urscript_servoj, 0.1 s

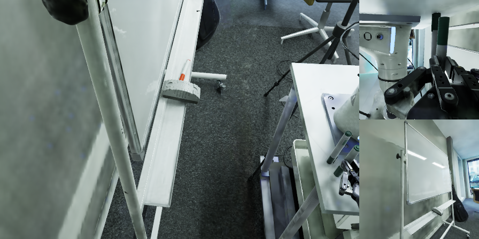R joints 139 57 -52 -125 11 83 140, 109 211 149, 17 -97 -17, 99 17 -1, 18. Camera 513 692 846, 6 -65 -76, -100 -9 0
servoj([2.4332, 0.9972, -0.9018, -2.1851, 0.1840, 1.4563, 2.4459])
rq_move(204)

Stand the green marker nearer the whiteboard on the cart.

servoj([2.4253, 1.0089, -0.8933, -2.1801, 0.1899, 1.4643, 2.4446])
rq_move(255)
